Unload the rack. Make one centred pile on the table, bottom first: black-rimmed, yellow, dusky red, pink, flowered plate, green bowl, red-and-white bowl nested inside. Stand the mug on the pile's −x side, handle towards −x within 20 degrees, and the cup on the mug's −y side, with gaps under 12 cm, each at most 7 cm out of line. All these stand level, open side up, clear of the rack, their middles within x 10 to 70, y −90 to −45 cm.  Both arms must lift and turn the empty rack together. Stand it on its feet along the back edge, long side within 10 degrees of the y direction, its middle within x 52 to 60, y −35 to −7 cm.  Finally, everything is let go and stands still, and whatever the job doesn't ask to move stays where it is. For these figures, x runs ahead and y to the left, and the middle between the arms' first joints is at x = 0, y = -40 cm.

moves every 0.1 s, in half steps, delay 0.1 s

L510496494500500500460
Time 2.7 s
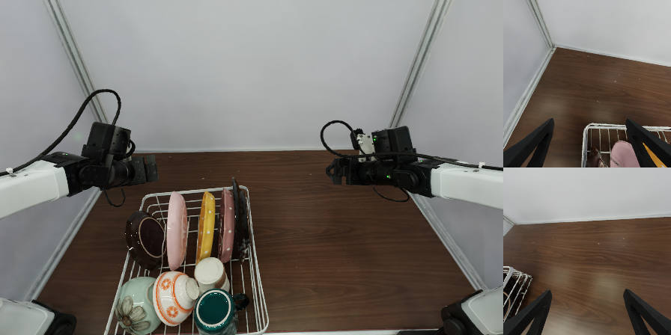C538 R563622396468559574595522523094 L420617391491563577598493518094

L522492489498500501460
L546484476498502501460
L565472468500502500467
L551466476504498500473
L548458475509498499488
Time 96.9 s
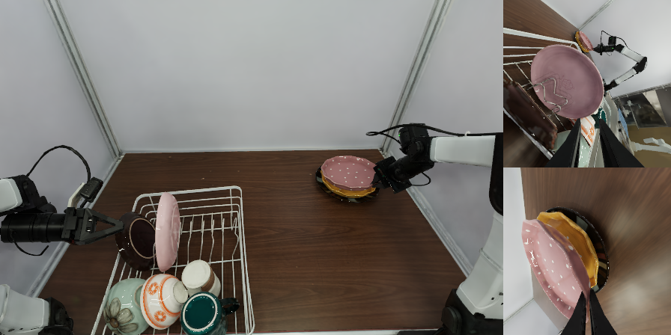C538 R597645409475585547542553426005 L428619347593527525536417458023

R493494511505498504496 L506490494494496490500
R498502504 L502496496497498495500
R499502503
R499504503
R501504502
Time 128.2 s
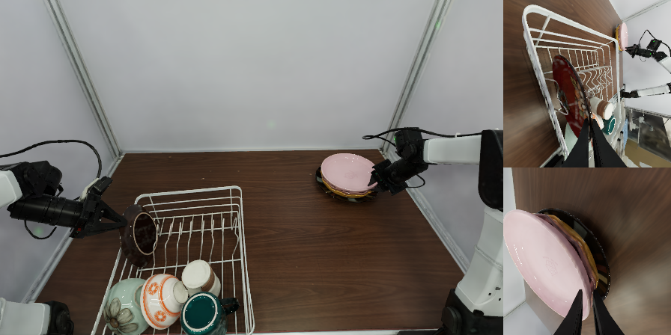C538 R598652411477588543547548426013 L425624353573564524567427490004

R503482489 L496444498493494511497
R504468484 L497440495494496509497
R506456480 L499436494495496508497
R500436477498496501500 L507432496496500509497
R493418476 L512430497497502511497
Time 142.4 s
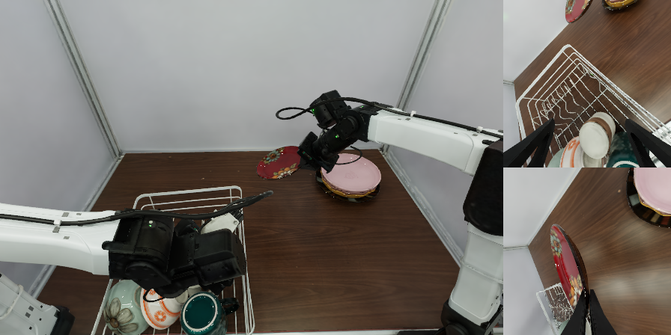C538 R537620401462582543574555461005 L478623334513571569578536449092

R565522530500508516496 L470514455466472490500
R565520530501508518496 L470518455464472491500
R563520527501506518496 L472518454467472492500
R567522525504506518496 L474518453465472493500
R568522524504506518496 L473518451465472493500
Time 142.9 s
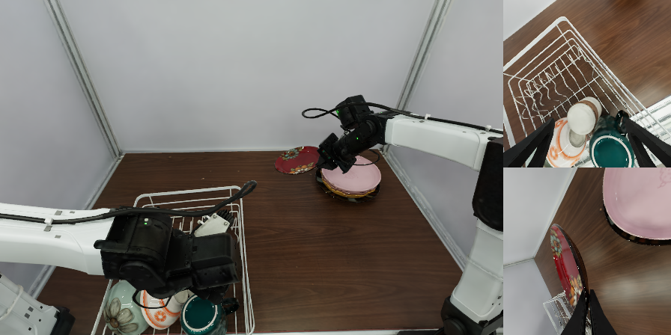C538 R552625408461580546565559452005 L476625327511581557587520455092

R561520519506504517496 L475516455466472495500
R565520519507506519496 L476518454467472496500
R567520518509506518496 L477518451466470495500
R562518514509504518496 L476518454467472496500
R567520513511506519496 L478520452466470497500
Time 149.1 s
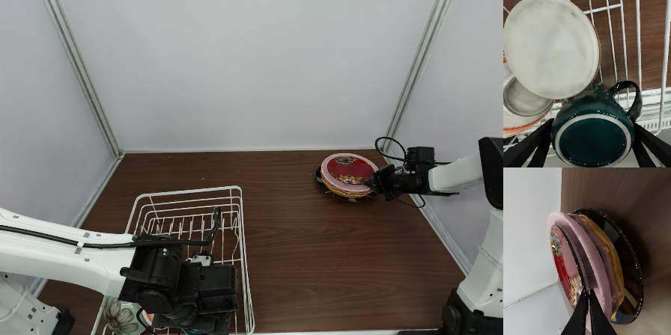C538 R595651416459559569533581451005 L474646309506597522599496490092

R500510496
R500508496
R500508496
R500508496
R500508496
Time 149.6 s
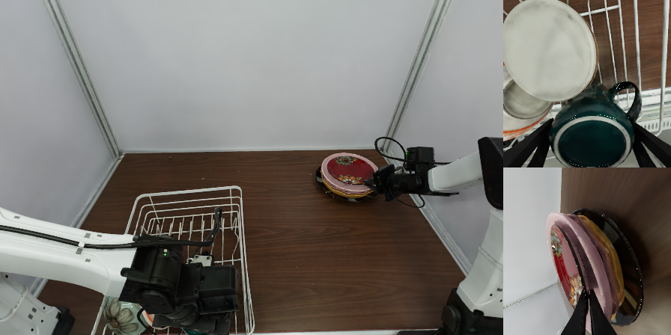C538 R595651416459559570533580451005 L474646310507597522599496488092

R500508496
R500508496
R500506496
R498506497496500500514 L499500498500500500460
R500506496496500500508 L499500498500500500460
R501504495496500500506 L499496498498500501460
R506510487493502500500 L499494498498500501460
R509504480491502501500 L499486498500500500460
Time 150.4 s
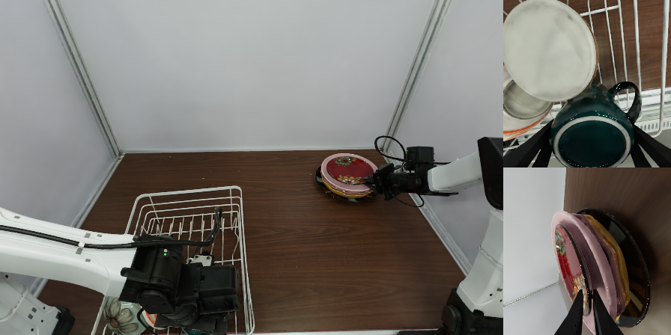C538 R594650417459558570533582453012 L474646310507597522599496489083

R510498475491502501500 L496476498
R515488463491500501500 L496466498
R520478453491500501500 L498454497
R516468441493496504520 L497442495
R510460440496490505520 L497432495
R487458440499482510514 L496420498
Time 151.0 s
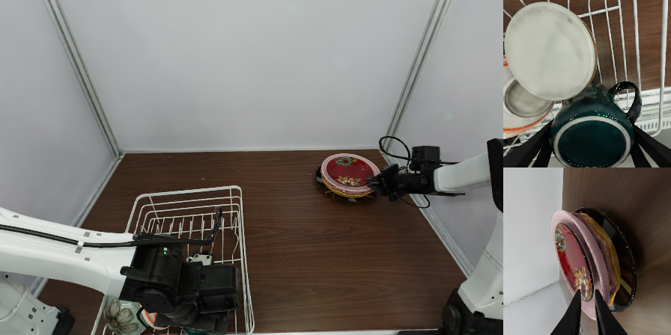C538 R596646412457558570532581451030 L473644310504597522599498489083

R468464435497476514500 L498420497
R440460440501468518500 L497408499500498493490
R422450445506462522500 L498398501501500490490
R434452461510468517500 L498410501501500490490
R425452461510466517500 L495406510501502483490
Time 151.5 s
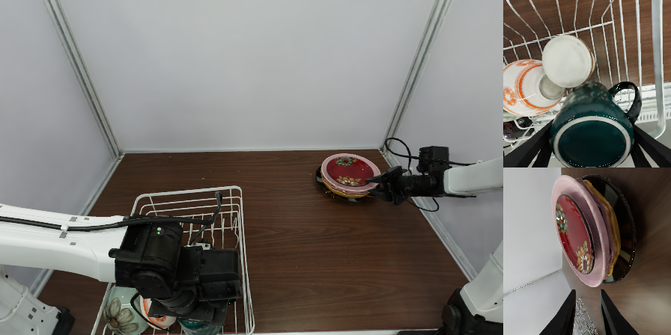C538 R589643404444555562529583453031 L474633310504597522599498489083

R418452461513464518500 L490400518504506479490
R424452464512468516500 L491404520505506478490
R418448461513466518500 L496398528509508469490
R418442461516466518500 L502402534513512464490
R423442465515468517500 L504412537515512463490
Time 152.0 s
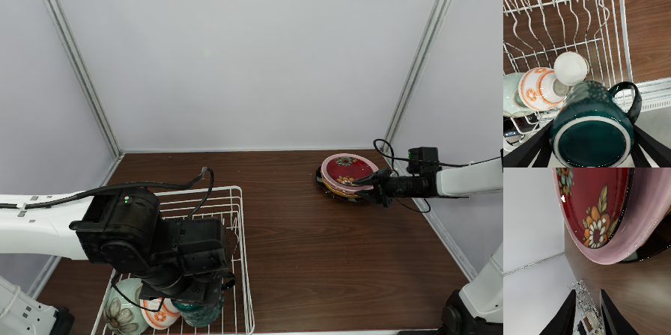C538 R575640398429549551530586459031 L472622313513596523598490486083

R418440461516468518500 L516416542519514458490
R417440459516468518500 L529420543523516453490
R424442460516470518500 L535430542524516455490
R421440455514470519500 L543436544526514454490
R423438454515468521500 L553436545527514453490
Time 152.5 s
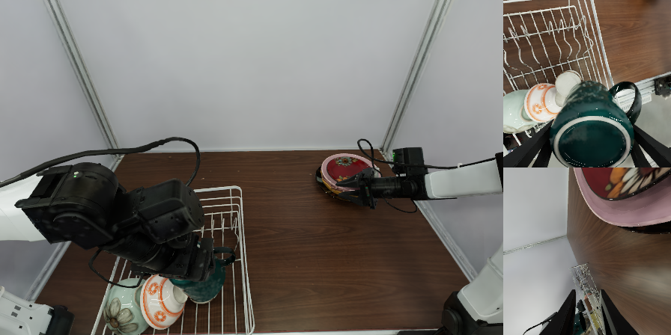C538 R560636392418541539529589466031 L472614320530591529594476478083

R427440453514470519500 L559438543527514453490
R427438449515468521500 L567434544531514451490
R426440444514468519500 L572428545533514447490
R432440446514470519500 L571426543532514445490
R431438441512468520500 L574422544536512443490
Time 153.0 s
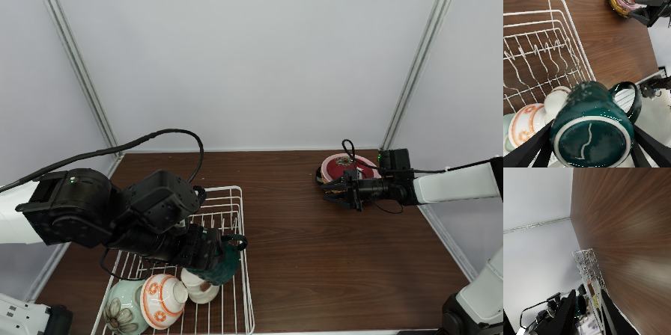C538 R546631383409533524526593473031 L479614327545582536588466467083

R434438437512468520500 L575416543538514439490
R440440440512470520500 L575412539536514440490
R441438433512468520500 L575406539538512439490
R441438430511468522500 L577398538539512437490
R448438433512470520500 L573396531539512437490
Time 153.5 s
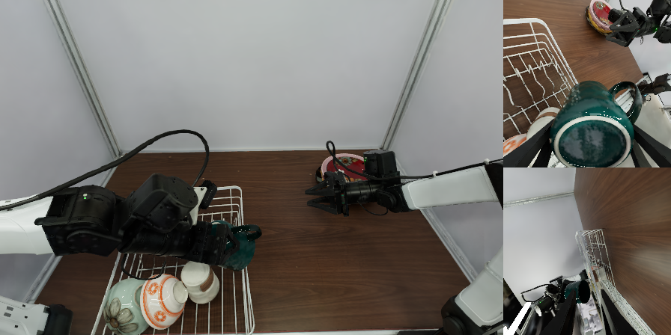C538 R534626374404525509522595478031 L486615333559569543580459456083

R448436426511468522500 L567392529539512434490
R451434424511466522500 L563386527543514432490
R459438429511470522500 L558382523539512434490
R460434423511468522500 L554374516542514430490
R465432420510466524500 L552366508544516426490
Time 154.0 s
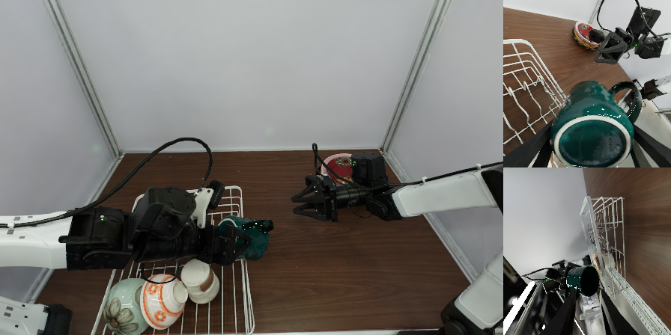C538 R523621361402516492517597482031 L492616338570553548571456446083

R471434429511470522500 L545368505541516428490
R479432431511470522500 L536362497539516429490
R488434437510474520500 L531352493539514429490
R495446454509480518500 L527356491533512435490
R499448456509482515500 L522360489531512439490
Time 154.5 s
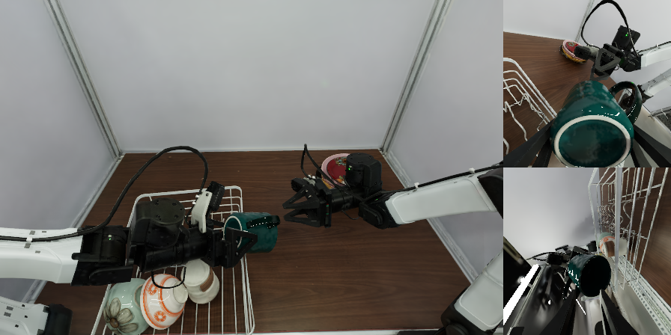C538 R517614351403507476511598485031 L496614339580534551561453436083

R501454464509486515500 L517364490528512443490
R500456462508486514500 L512370486528512443490
R502456461508486514500 L509374480527512444490
R504458465509486511500 L505376478526512447490
R505462469509488511500 L505374478524512448490
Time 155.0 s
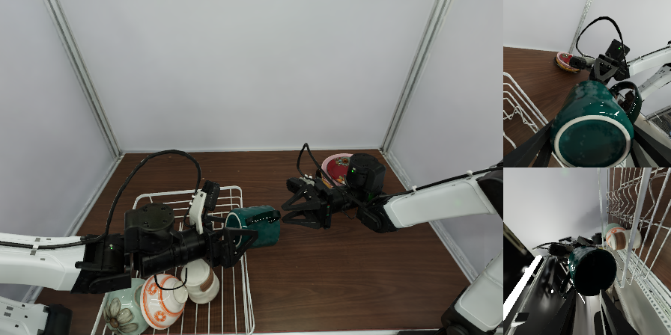C538 R516610346405502469506599486031 L496611339583521551555452431083

R506464471509488511500 L504374479524512448490
R508462471509488511500 L502374476524514448490
R511462472509488511500 L499374472524514448490
R510468478508492509500 L501378474522514451490
R508474483507494507500 L502380476519512454490
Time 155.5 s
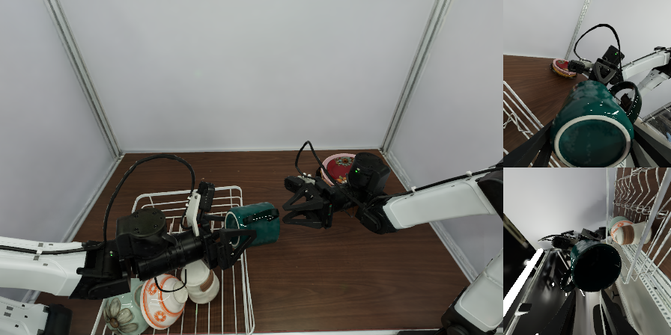C538 R517606343407499464503599488031 L496609338585513551550453428083

R506480487506496506500 L503382477518512456490
R506484487505498504500 L501388478516510460490
R505486490505498504500 L501392478516510460490
R505488490 L501396478515510463490
R505486492505498504500 L500398481515510463490
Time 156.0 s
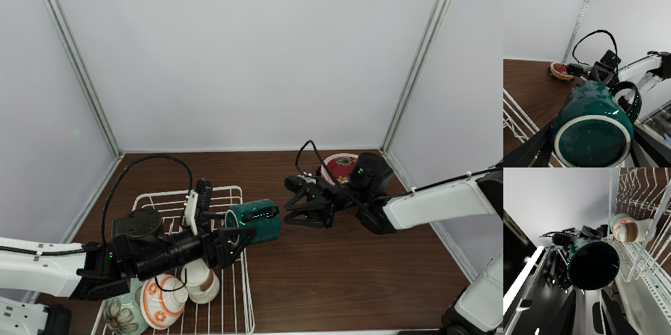C538 R517606342407498463502599489031 L497605337586508550547452426083

R503486493 L500410484512508467490
R502490496 L499428491509504473490
R501494497 L501450497506502480490
L502466499504500488490
L501478502502500492490
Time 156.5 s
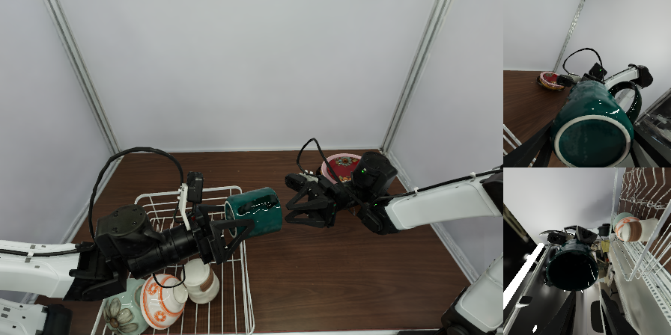C538 R517604341408497462501600491031 L497595335588494546538450422083

L502488503
L502492503
L502496503
L502498503
hold
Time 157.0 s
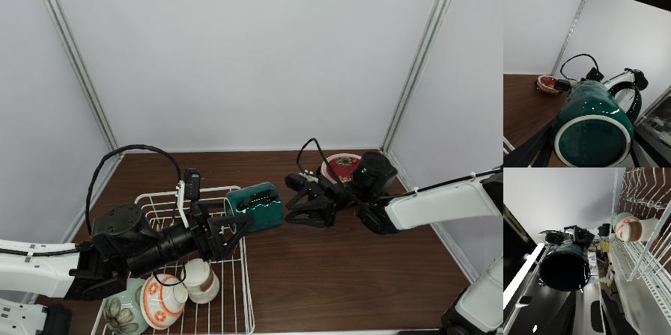C538 R517604341408497462501600491031 L497593335588492546536450421083

L501506502
L501508502
L501508502
L501508502
L501508502
L501508502
R492500498 L501508502
R484498496 L501508502
R466496490501498497500 L501506502
R457494491 L501506502
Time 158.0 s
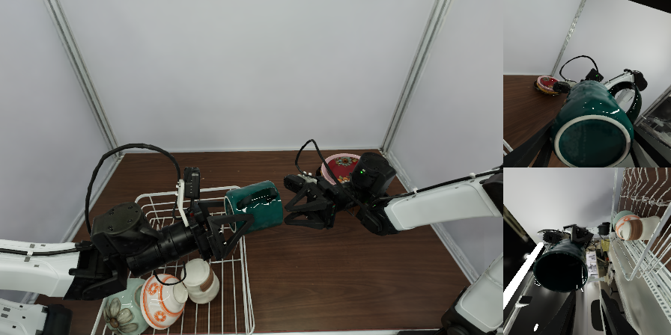C538 R516604339408498460502599489031 L497593335588491546536450421083

R454488498504500500500 L501506502
R458482504507502503500 L501506502
R464482510508504505500 L500504500
R467488511507504503500
R470492512505504501500
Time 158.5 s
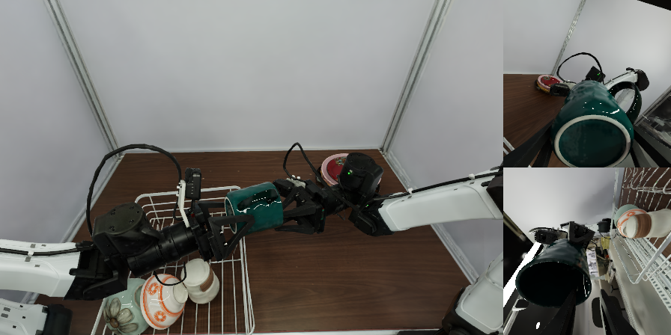C538 R510603336410498457503599490031 L497594335588493546537450422083

R468494513505502501500
R473496514
R473498514
R474498511504504502500
R478496514504504502500
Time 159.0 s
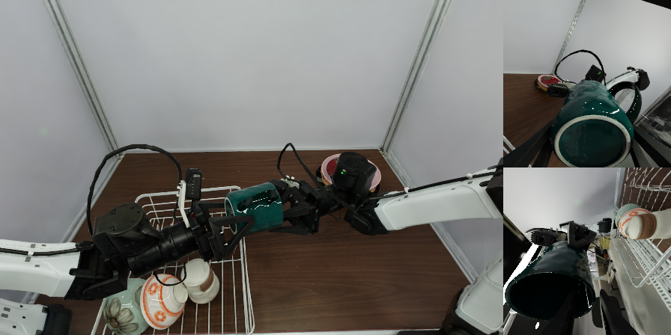C538 R507603335410499457504599490031 L497594335588493546537450422083

R481494514505504504500
R484494517505504504500
R487494517505504504500
R489492516507504503500
R488490514507502503500
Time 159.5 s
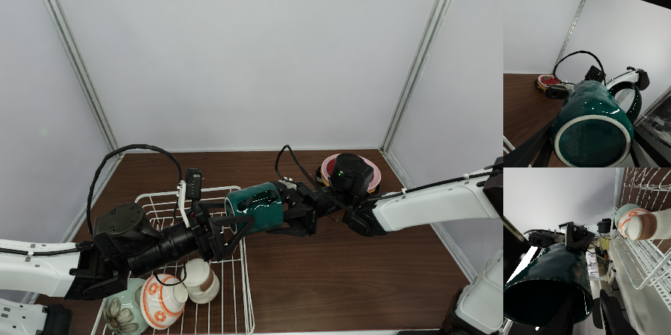C538 R506603335410499457504599490031 L497594335588493546537450422083

R489492513505502504500
R494498509
R498504504
R501500502
R502496499
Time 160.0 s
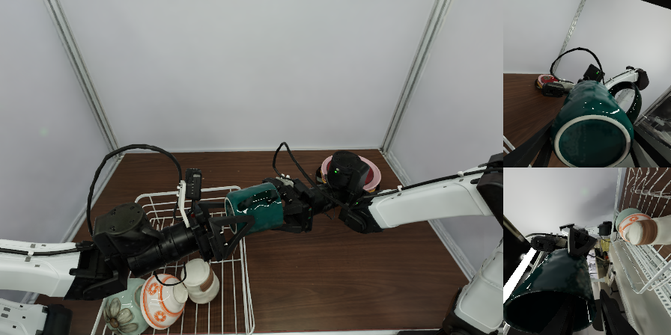C538 R504603337409499458503600491031 L497594335588493546537450422083

R502496499
R502496499
hold
hold
hold
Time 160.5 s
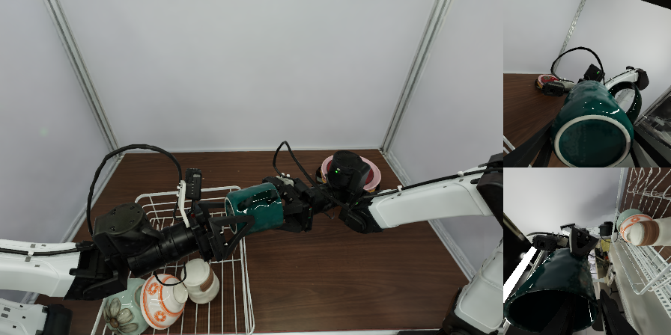C538 R505602337409498458502600492031 L497594335588493546537450422083

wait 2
R501506497 L500500500
R501508497
R501514497
R502518499
R502520499498500497469
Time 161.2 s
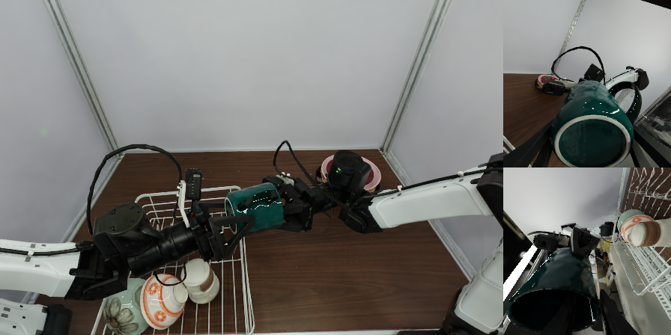C538 R504602337409498458501600493031 L497594335588493546537450422083

R502520499497500495469
R503516498498500497482
R502516499491500494495 L503512501501500506490
R502516499491500494495 L503512501501500506490
R502516496491500494495 L503512501501500506490
R501516497491500494495 L503512501501500506490
R502516499491500494495 L503512501501500506490
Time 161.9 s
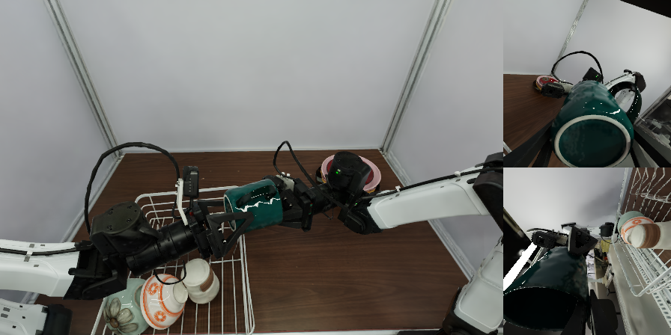C538 R504602336409498458499600496005 L497592335588491546535448422083

R502514499491500494495 L503510501503500505514
R502514499491500494495 L503510501503500505510
R501512497493500493495 L503508501503500505510
L503508501
R498488504505502504495 L503506498
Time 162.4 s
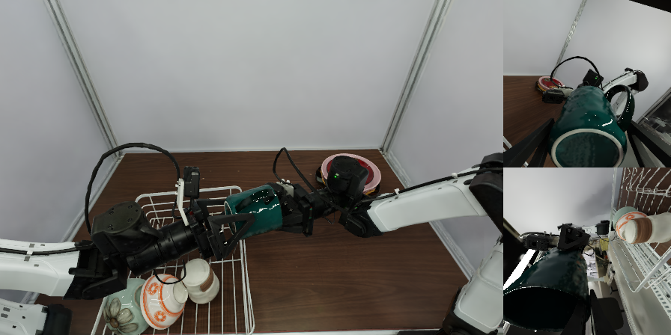C538 R505607336409500457505599489005 L496593336588492547538451421092

R498482504509502506495 L502504496
R501480506510502508495 L501504495
R505480509510502508495 L499504494
R514482512510502508495 L491504489
R521480515511500507495 L484506486
R529484524515498505495 L479510485495502503500
R533484531518498503495 L475518482491502508500
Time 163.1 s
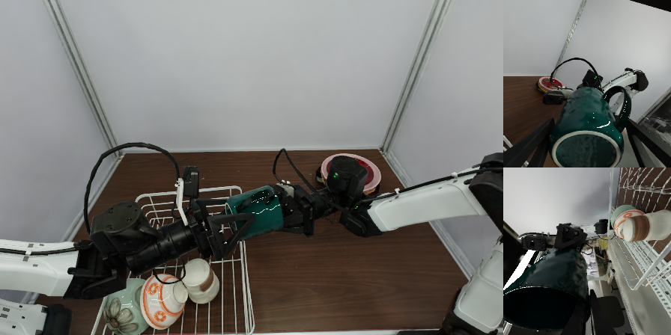C538 R506607336410501456506599489005 L496592336588491547537451421093

R533486539524498502495 L478536483487502517500
R529482543529498501495 L486552485482502525500
R528478542536496501496 L497574490475500539500
R531476532540492504496 L503588501468498548500
R541486529541492498496 L502586503466496551500
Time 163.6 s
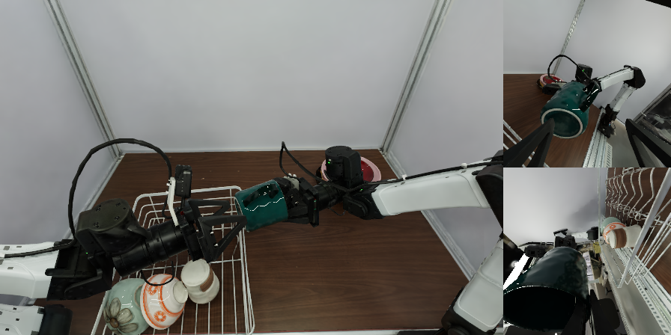C538 R510611347409511461514599496005 L494593333589501546540451423093

R547496527539494495496 L497584507466494551500
R557512528541494487496 L491594505466494556500
R562528528540496481496 L489600505465492559500
R569544526538492474496 L487606506464492560500
R575554520535490469496 L482608504464492560500
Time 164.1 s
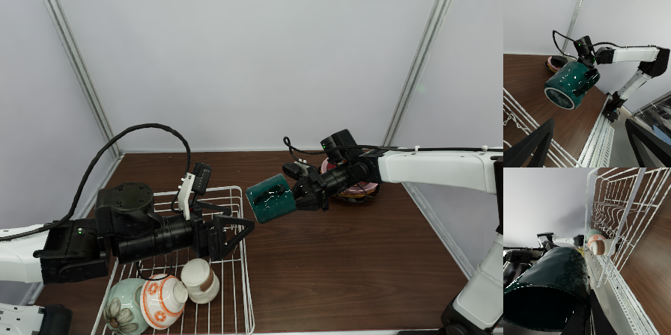C538 R519616356411533469529594517005 L495598334585527545552452430093

R557532505527486479496 L477592505471492548500
R558522502528482481496 L472590501473492547500
R559516504528478481496 L469586503471490548500
R544502506522480489496 L473572505476490541500
R552508513522480486496 L470572504475490543500
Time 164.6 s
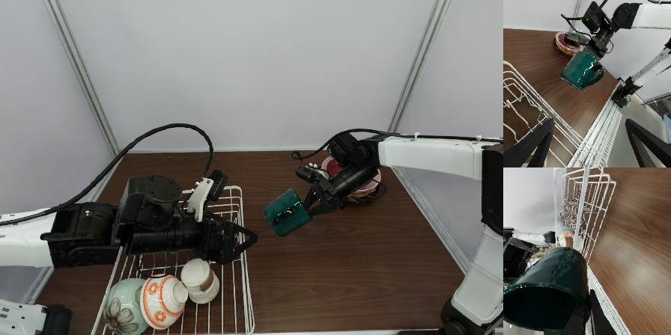C538 R531627360423558472548581534005 L495607334577550540563457435093

R558512511523476484496 L462578502474490546500
R544502506517480490496 L466568502477490540500
R553504510518478487496 L461570501474490542500
R558506511520476483496 L455574499472490545500
R546500507514478489496 L458564500477490540500
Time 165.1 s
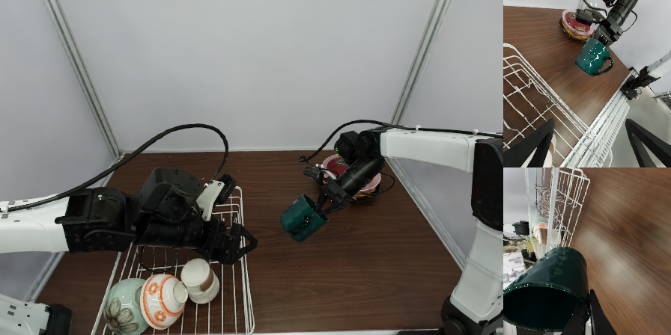C538 R542633364437573474556566550005 L493613334566566536570462440093

R554502512515476486496 L454566498475490543500
R560504515516474483496 L446570493474490546500
R548500510512478488496 L450560495477488540500
R556500515514478484496 L443562495475488543500
R562502516515476482496 L435566490474488546500
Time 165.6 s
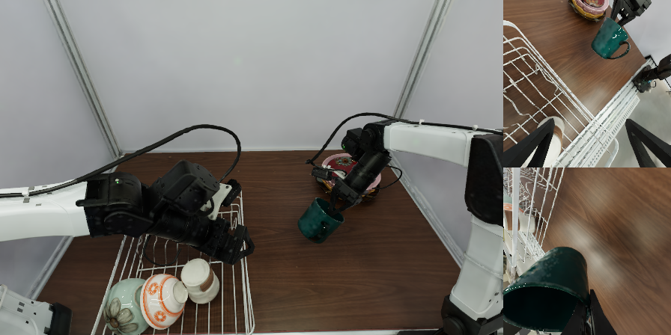C538 R554637369452585478559550563005 L490618334554579529576469444093

R549498512511478487496 L442558493477488542500
R558500518513478483496 L433560489475490543500
R565500522514476480496 L422560484474490546500
R554496516511480484496 L426552486477490542500
R561496524512480481496 L421552482476490545500
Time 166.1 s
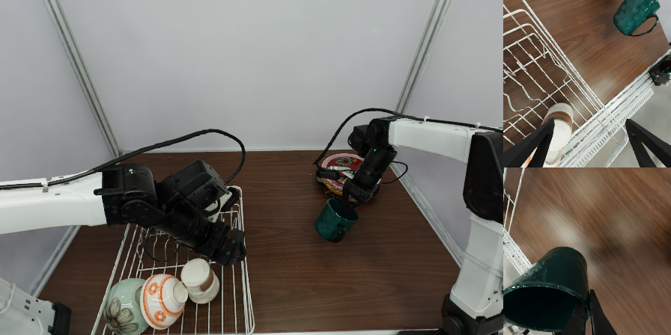C538 R566640375469594485558531575005 L485624334539589522582476448093

R566496528514480480496 L414552478474490546500
R558494526512480481496 L417548478477492542500
R563492530514482480496 L417548478478492541500
R559490532515482479496 L421546478481494538500
R558490533515484479496 L426546479482494536500
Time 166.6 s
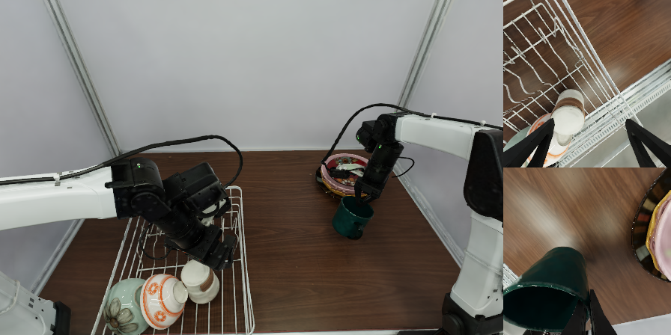C538 R577641381485599492555515582005 L477628332526596514586483452093

R540490527511488487496 L435542481486496532500
R534488526510488489496 L439542481487496529500
R529488524509490492496 L442544482489496528500
R528488523509490492496 L440546483489496528500
R525488522507492493496 L440548483489496528500
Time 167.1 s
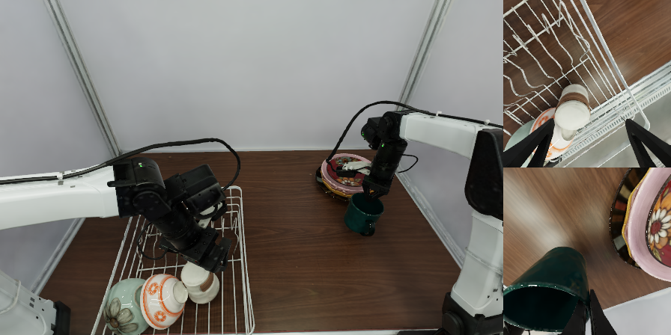C538 R585641385497600499552503585005 L475630331523597511587485453093

R521486520507492496496 L440546483489496528500
R515486517505494497496 L443542483489496528500
R514488515506494499496 L446542484490498525500
R514488515505494497496 L448544485490498525500
R514488515505494497496 L448546485490498525500
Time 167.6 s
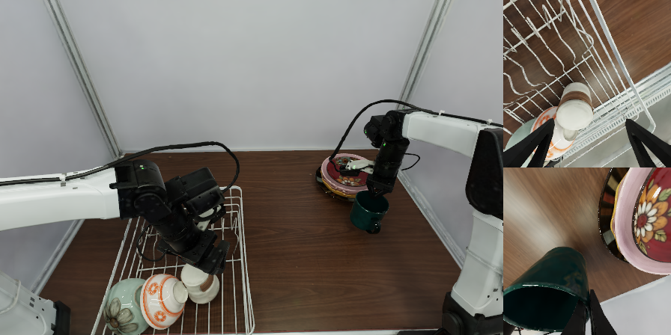C538 R589641387502600502551498586005 L474631331521597510587486453093

R513488513503494498496 L451544485491496524500
R509488511 L454540486493496523500
R505488509 L455538488493496523500
R501488506 L456536489492496521500
R499488505 L456534489492496521500
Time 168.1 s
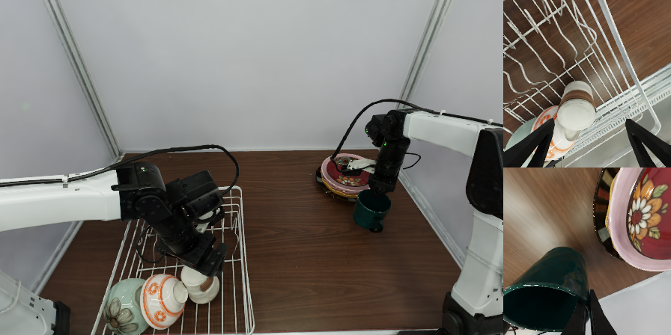C538 R590640388504600503550495587005 L473633330519598509587487453093

R498490504 L460530489494496520500
R497494499 L469520491496498516500
R497500495 L480510494497498511500
R496502493 L487504498499498505500
R496502493 L494500501
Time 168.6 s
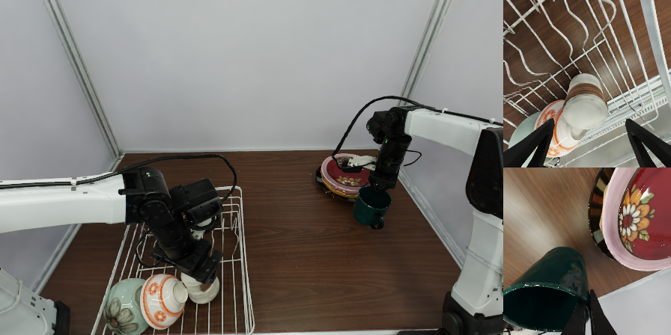C538 R591639390503600505548494587005 L468637329512599505588492454093

R499500494 L497500502
R500500496
hold
hold
hold
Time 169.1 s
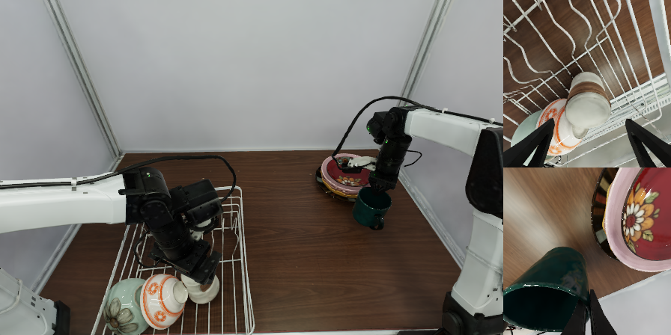C538 R590639389502600504549496587005 L467637329511599505588493454093

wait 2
R500506500 L504504502
R500512500 L504510502
R503526501498500501496 L505526504503498501500
R504538500 L510536508
R503540498 L514530508
R504546495 L517528508
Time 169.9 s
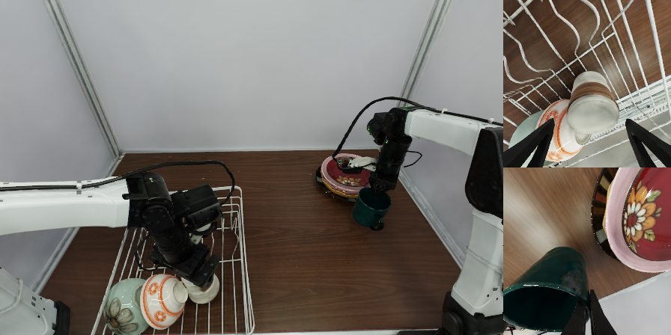C538 R591641389502600503549497587005 L466642329507600505589496455093

R502544496497500502496 L520522509504500495500
R502542496 L517522508
R502540496 L517522508
R502534496 L516514507
R500532496 L516512507
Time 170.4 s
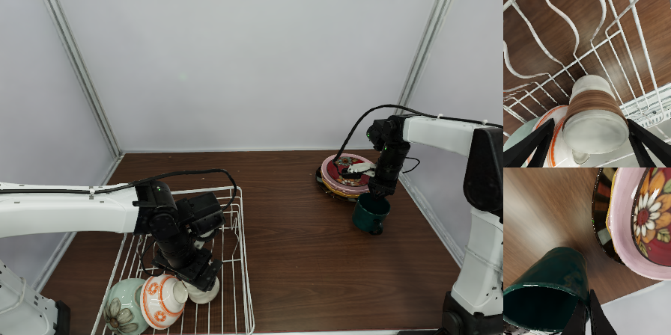C538 R591646389501600502549498587005 L467646329507600506589496455093

R500532496 L513512506
R501534495 L512512504503500498500
R500532493 L510510505
R500530493 L512506504
R500524493 L512502504
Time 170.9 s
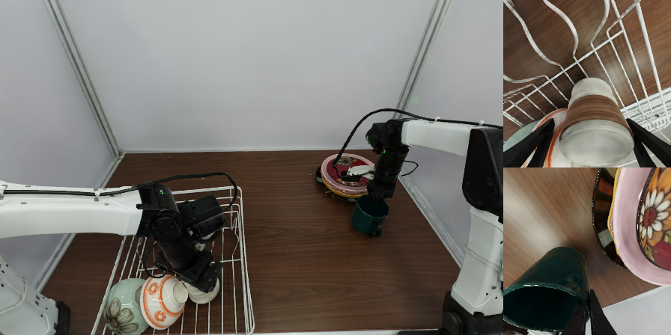C538 R591648389501600502549498587005 L467647330507600506589496455093

R500522493 L511502503
R500520493 L509502504
R500520493 L509502504
R499520491 L508502502
R500516493 L505500501
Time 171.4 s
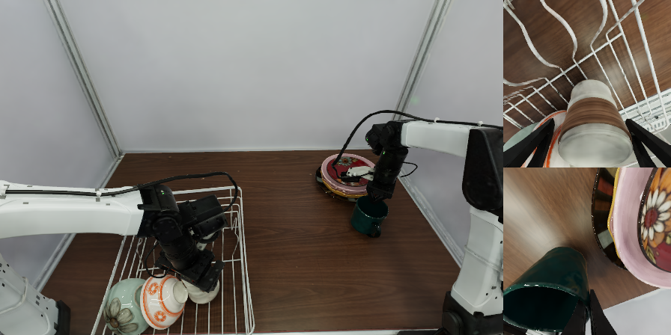C538 R591649389501600502549498587005 L468647330508599507589496455093

R500510496
R500504500
hold
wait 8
R499504498498500501514 L500500500500500500460
R499504498498500501514 L500500500500500500460
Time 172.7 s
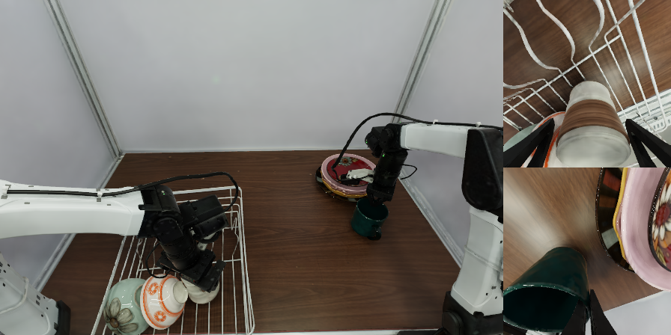C538 R591650389501600501549498587005 L468647330509599507589496455079

R500498500498500501512 L503498501500500500460
R501488502 L504496502500500500460
R502472503 L508490505500500500460
R502458503 L511482507500500500460
R497436499503500501500 L513464511
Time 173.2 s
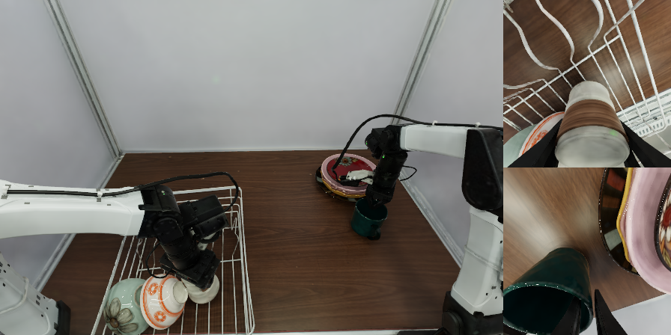C538 R591651388500600501549499587017 L468647330508599507589496455063

R491418496502502503500 L517448513
R474406476503506512515 L513424511
R460394461506508522515 L507412507
R443392446507512531510 L500416504
R434398437508516537500 L497422502498502501490
